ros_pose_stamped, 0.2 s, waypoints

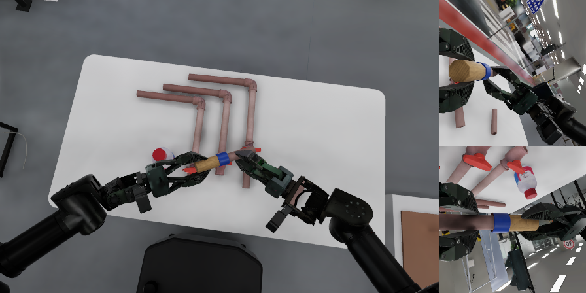R 500 -77 194, 46 88 -14, 35 -4 94, 25. L 459 10 212, 44 -87 -20, -82 -31 -48, 32. Camera 358 -42 964, 20 3 -98, 14 -99 0
right_pose: {position: {x: 0.5004, y: -0.0774, z: 0.1938}, orientation: {x: 0.299, y: 0.692, z: 0.656, w: 0.048}}
right_gripper: {position: 0.0252}
left_pose: {position: {x: 0.4595, y: 0.0104, z: 0.2118}, orientation: {x: 0.536, y: -0.559, z: 0.605, w: 0.183}}
left_gripper: {position: 0.0318}

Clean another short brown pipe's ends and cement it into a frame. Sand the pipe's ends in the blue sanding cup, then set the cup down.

right_pose: {position: {x: 0.4989, y: -0.0749, z: 0.1945}, orientation: {x: 0.298, y: 0.691, z: 0.657, w: 0.045}}
right_gripper: {position: 0.0000}
left_pose: {position: {x: 0.4577, y: 0.0090, z: 0.2129}, orientation: {x: 0.655, y: -0.413, z: 0.543, w: 0.326}}
left_gripper: {position: 0.0000}
